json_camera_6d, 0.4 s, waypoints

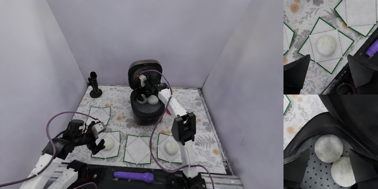R 6 2 884, -58 5 82, 65 -57 50, 91. L -243 268 692, 56 15 81, 59 62 -52, 91. Camera 850, 1 -66 -75
{"right": {"position": [0.006, 0.002, 0.884], "rotation": [-0.494, -0.818, -0.295, 0.651, -0.573, 0.499], "gripper": 0.091}, "left": {"position": [-0.243, 0.268, 0.692], "rotation": [0.581, -0.773, -0.257, 0.589, 0.617, -0.523], "gripper": 0.091}}

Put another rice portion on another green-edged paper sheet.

{"right": {"position": [0.004, 0.003, 0.884], "rotation": [-0.490, -0.815, -0.309, 0.642, -0.577, 0.505], "gripper": 0.092}, "left": {"position": [-0.243, 0.268, 0.692], "rotation": [0.580, -0.772, -0.258, 0.589, 0.617, -0.522], "gripper": 0.092}}
